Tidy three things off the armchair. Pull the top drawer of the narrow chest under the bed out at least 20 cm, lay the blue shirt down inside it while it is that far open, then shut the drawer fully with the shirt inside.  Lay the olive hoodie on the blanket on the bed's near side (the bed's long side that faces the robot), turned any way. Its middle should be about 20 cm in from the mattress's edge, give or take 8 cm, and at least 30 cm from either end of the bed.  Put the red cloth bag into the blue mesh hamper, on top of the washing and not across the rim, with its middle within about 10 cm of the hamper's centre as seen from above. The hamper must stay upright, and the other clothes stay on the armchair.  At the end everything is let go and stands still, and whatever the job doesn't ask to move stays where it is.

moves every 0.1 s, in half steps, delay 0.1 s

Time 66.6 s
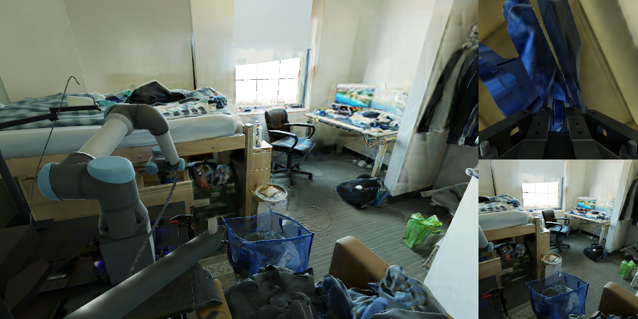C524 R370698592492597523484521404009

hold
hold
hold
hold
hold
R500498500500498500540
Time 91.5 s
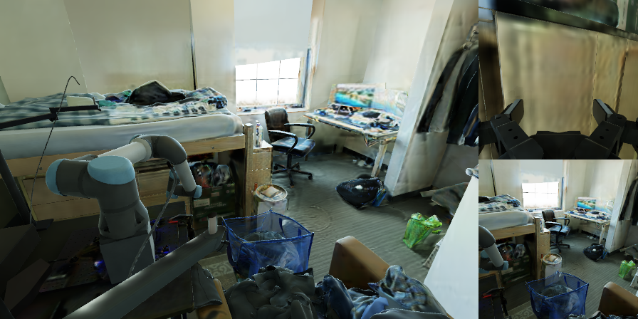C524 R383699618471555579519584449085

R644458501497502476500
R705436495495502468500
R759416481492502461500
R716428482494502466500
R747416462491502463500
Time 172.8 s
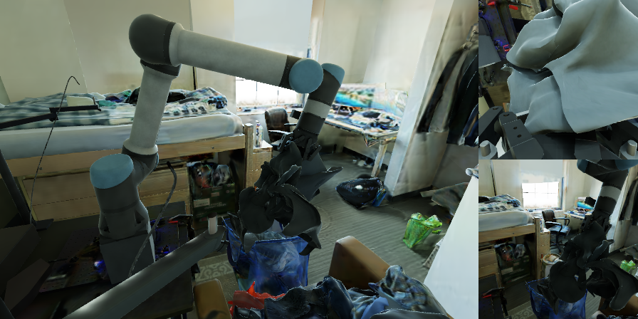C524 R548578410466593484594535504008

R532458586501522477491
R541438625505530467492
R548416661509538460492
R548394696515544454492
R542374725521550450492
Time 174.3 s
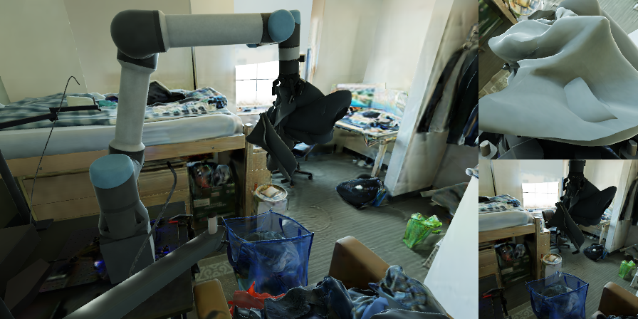C524 R555538478511598518590498456008

R444372654538524489492
R436374644539520492492
R436384628536518495492
R439394612532514497492
R450414590527510498492
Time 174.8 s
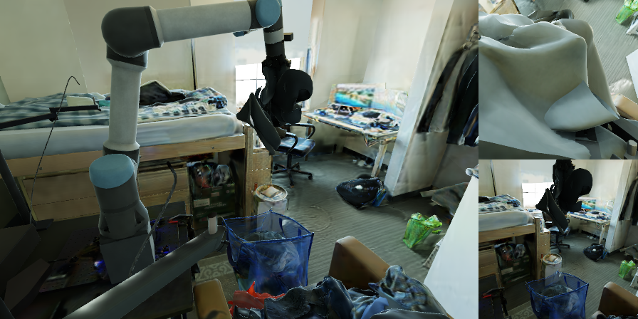C524 R546517504521591537582504443008

R464440561518506499492
R478462538510504499492
R485476521506502498492
R491486513
R494490508
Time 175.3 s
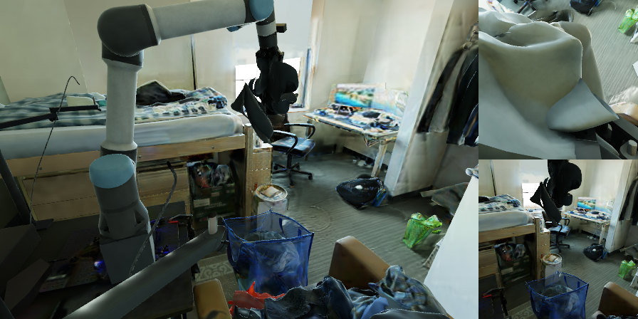C524 R541509512522587543580509440008

R498492507
R497494505
R499496504
hold
hold
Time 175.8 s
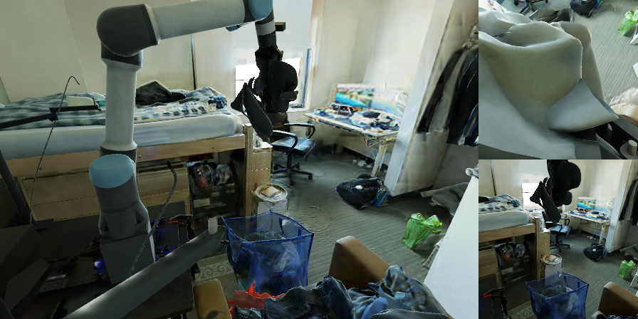C524 R540508513523587544580509440008

hold
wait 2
R499502504
R496502520502502501492
R486502546504504501492
R478504580509506502492
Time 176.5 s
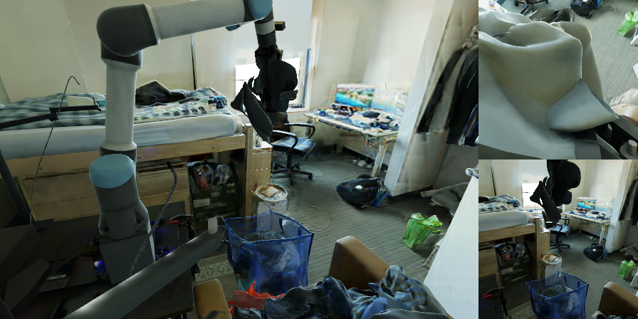C524 R540507514524586544580509440008

R465506615513508502492
R449508651518510503492
R429510684523510506492
R406510711526512509492
R382510735531512512492
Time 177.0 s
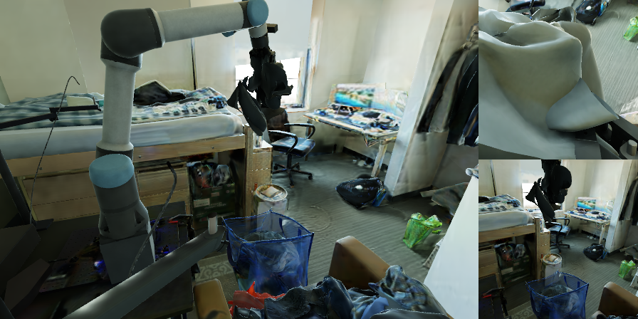C524 R533507532525583550577514438008

R401510686524510510492
R380510699527510513492
R352510711530510516492
R377510668525508513492
R344508690530508518492
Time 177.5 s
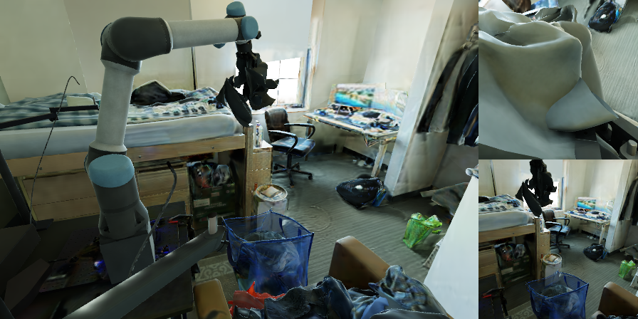C524 R516507563523576560572528437008

R310510703534508523492
R342508664527506519492
R304510677531506526492
R269510683532504532492
R309510644526504526492
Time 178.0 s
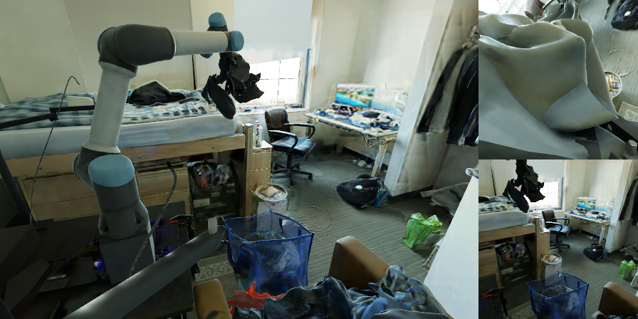C524 R491507590518568571567545440008

R272510653530502531492
R330510609521502523492
R290510616526500530492
R252512620528498538492
R293510597522498531492
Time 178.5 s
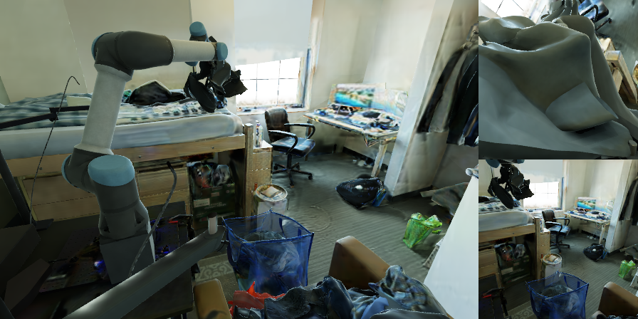C524 R460507611510559580558562448008

R260512596523496537492
R240512588523496541492
R293512568518496532492
R272512561517494537492
R265512551518494539492
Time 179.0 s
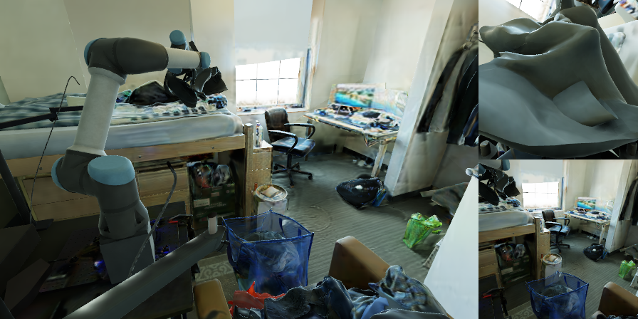C524 R424507625498549587546578457008

R254512544516492541492
R258514534516492541492
R282514525513492538492
R319514516509492531492
R367512510507494523492
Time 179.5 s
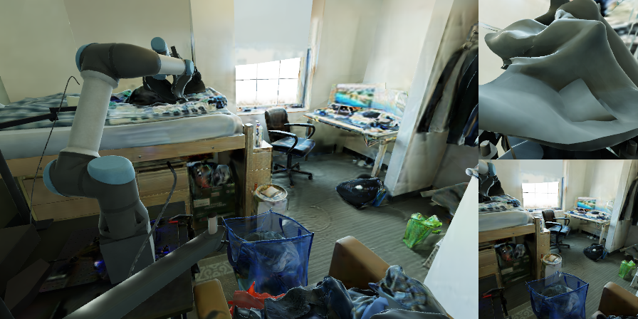C524 R389508631486539591530589466008

R416512506504496513492
R454510505502498508492
R478510504
R491510505
R497510505
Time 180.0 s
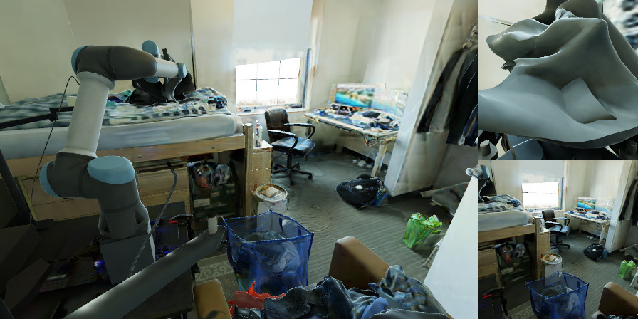C524 R376508631481535591524592470008

R499510504
R501510504
R501508502
R501506502
hold
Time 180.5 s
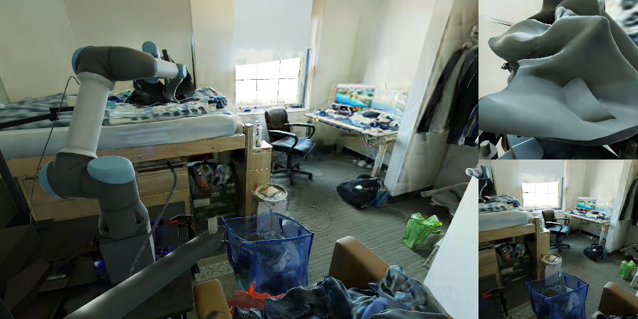C524 R375509632481535591524592469008

hold
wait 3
R501510502496500501492
R502522506492500500492
R500534508488500502492
R502542512486500502492
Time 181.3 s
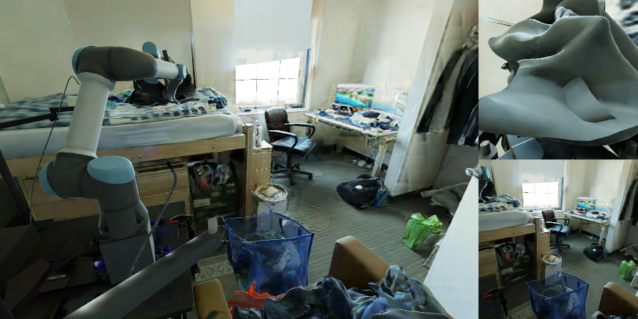C524 R375510632481536591524592469008

R502546512486500502492
R502544512486498502492
R502544512485498500492
R502544512485498500492
R502546514485500500492
